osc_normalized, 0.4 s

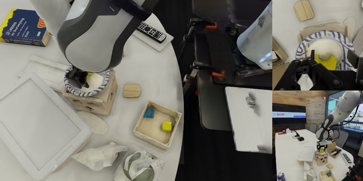R 548 157 192, -1 -1 -100, 31 95 -1, 73. Camera 385 441 679, 4 -44 -90, -100 -7 -1

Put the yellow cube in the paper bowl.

[-0.263, 0.112, -0.025, 0.009, 0.050, 0.078, -0.02]
